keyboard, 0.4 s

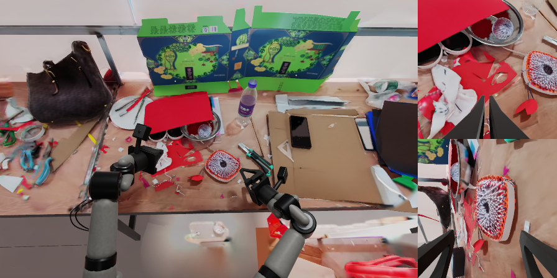R 147 726 307, -53 41 74, 36 90 -25, 66. L -144 649 360, 46 61 65, 88 -22 -41, 5. Base. Camera 790, 2 84 54, 100 -3 0

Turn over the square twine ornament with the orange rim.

R> a1 r1 s1 L> x1
